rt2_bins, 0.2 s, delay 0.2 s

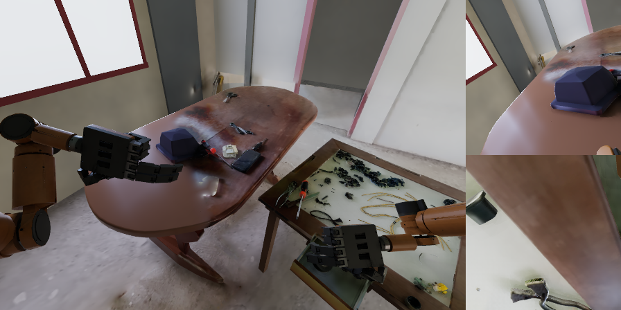R 468 -352 -4, 38 16 -91, -41 -85 -33, 62, tips -90 -68 153, -126 -150 147, -85 -150 151, -37 -90 42, -19 -109 35. L 630 314 305, 85 0 -53, 16 -95 27, 151, tips -94 46 167, -183 208 115, -160 232 110, -37 91 42, -19 109 35. Base. Camera 91 -2 739, 80 0 -60, 2 -100 1

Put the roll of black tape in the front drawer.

0 128 128 128 128 128 128 153 128 128 128 128 128 128 128 128 128 128 128 128 128 128 128 128 128 128 128 128 128 0 128 128 128 128 128 128 128 128 128 128 128 128 128 128 128 128 128 128
